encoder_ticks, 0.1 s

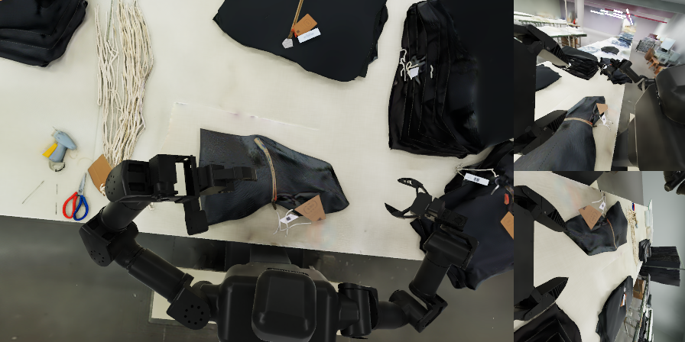R joints 18 -49 -43 -113 -20 29 90, 363 -402 153, 37 74 -56, 90 -44 0, 94. L joints -97 60 -54 -105 40 -13 -84, 363 107 455, 2 -76 -65, -33 61 -72, 94. Camera 371 90 1232, 3 0 -100, 7 -100 1
2257,1487,1560,768,1816,2383,3070,94,945,2730,1432,849,2503,1904,1092,94

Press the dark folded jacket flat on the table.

done
